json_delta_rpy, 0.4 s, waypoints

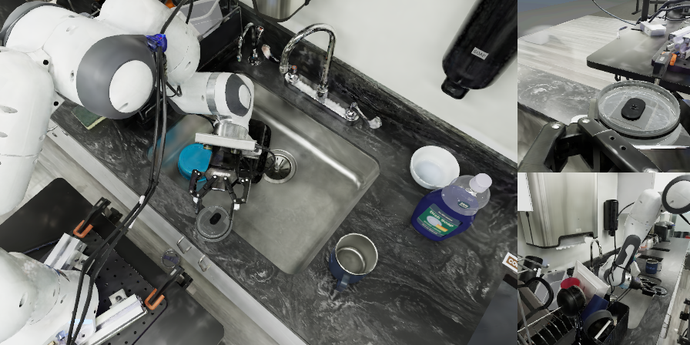R 349 -101 49, -84 -49 -24, -50 87 -1, 76. Camera 176 -387 899, 34 29 -89, 64 -77 0

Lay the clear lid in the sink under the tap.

{"arm": {"position": {"x": 55.5, "y": -0.1, "z": 8.3}, "rotation": {"roll": 13.7, "pitch": -19.6, "yaw": -0.2}, "grip": 0.41}}
